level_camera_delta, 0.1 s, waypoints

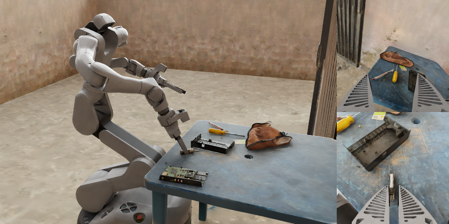R 84 800 1630, 42 90 11, 26 0 -97, 23. L 82 612 2023, 87 37 -31, -20 -30 -93, 119. Camera 824, 0 34 94, 100 0 0

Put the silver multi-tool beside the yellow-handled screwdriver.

R499501501500500500477
